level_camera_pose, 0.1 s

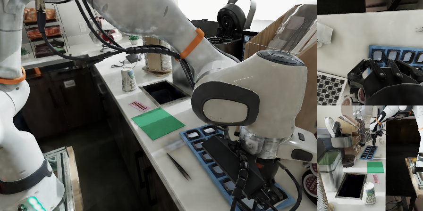R 177 445 308, 0 100 0, -34 0 94, 41. Camera 468, -4 49 87, 100 9 0
R544611327500600500466500594041

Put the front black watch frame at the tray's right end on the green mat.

R544604328501600499466501594001
